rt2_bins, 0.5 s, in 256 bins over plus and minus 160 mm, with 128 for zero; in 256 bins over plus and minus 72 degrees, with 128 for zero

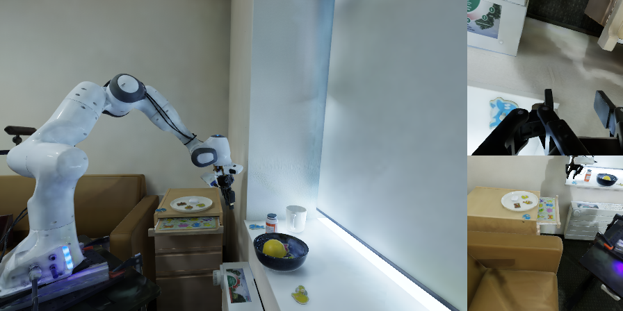R 638 -183 122, 18 -4 -98, 52 85 6, 49. Camera -204 -851 506, 79 60 -13, 61 -79 0

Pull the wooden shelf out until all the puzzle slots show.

0 138 195 79 128 132 112 114
